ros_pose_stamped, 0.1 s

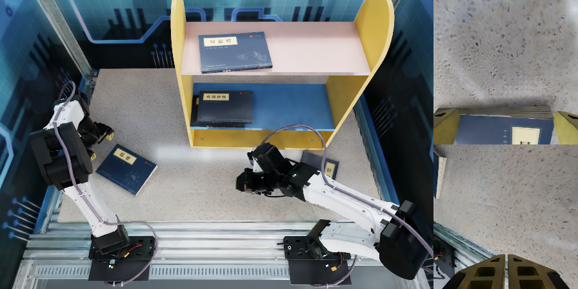R 169 -64 109, 18 61 -77, 7 -79 -61, 0. L 345 430 49, 2 0 -100, 86 -51 1, 75. Camera -167 -3 945, 50 1 -86, 0 -100 -1
right_pose: {position: {x: 0.1685, y: -0.0642, z: 0.1090}, orientation: {x: -0.942, y: -0.006, z: -0.098, w: 0.322}}
right_gripper: {position: 0.0000}
left_pose: {position: {x: 0.3449, y: 0.4297, z: 0.0489}, orientation: {x: 0.869, y: 0.494, z: 0.007, w: 0.005}}
left_gripper: {position: 0.0747}

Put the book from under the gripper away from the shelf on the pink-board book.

right_pose: {position: {x: 0.1436, y: -0.0705, z: 0.0991}, orientation: {x: -0.935, y: 0.041, z: -0.020, w: 0.350}}
left_pose: {position: {x: 0.3448, y: 0.4295, z: 0.0490}, orientation: {x: 0.869, y: 0.494, z: 0.007, w: 0.005}}
left_gripper: {position: 0.0754}
